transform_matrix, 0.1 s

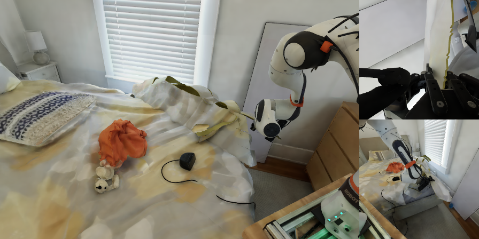R 620 -206 75, 72 -55 -42, -3 58 -81, 18. Camera -68 646 712, 75 -35 -56, -40 -91 4
matrix: -0.692 -0.030 0.722 0.620 -0.599 0.582 -0.550 -0.206 -0.404 -0.812 -0.421 0.075; gripper: 0.018

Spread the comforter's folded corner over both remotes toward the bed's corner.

matrix: -0.698 -0.059 0.713 0.614 -0.600 0.591 -0.539 -0.203 -0.390 -0.804 -0.448 0.056; gripper: 0.000
